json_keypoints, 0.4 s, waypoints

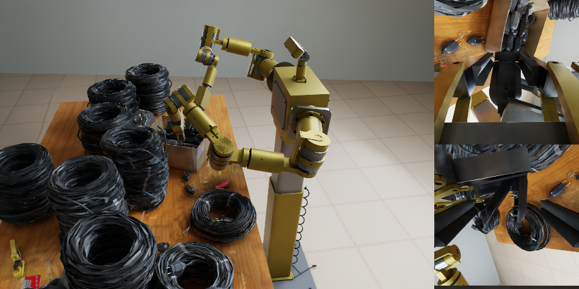R 456 31 350, 37 62 -69, -33 -61 -73, 91. L 491 12 340, -11 -64 -76, -6 -76 65, 43. Camera 492 1559 1326, -9 -82 -56, -99 11 0
{"right": {"points": [410.8, -43.5, 432.3, 473.8, 64.8, 390.1, 437.6, -2.3, 309.6]}, "left": {"points": [504.5, 88.6, 430.7, 488.9, -12.1, 360.1, 492.7, 35.4, 319.3]}}

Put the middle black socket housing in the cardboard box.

{"right": {"points": [410.4, -43.0, 433.1, 465.0, 48.9, 371.4, 446.2, 14.0, 329.7]}, "left": {"points": [504.9, 89.7, 430.6, 489.6, -6.7, 356.2, 492.6, 32.1, 322.9]}}
